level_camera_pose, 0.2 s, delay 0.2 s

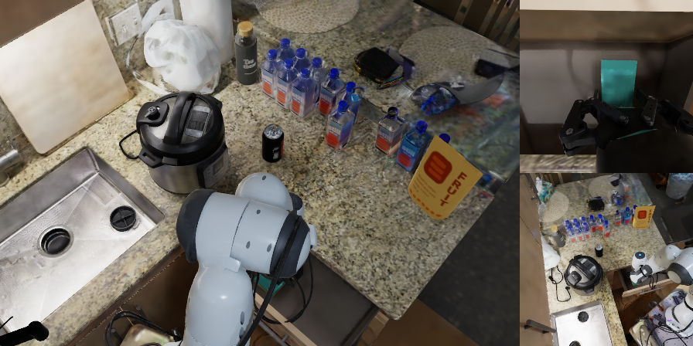R 43 1363 586, -3 100 -8, -74 3 68, 87. Camera 1422, -1 83 56, 100 1 0
R511841397497600492426503568087

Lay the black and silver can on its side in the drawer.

R510824399497600494424502565086
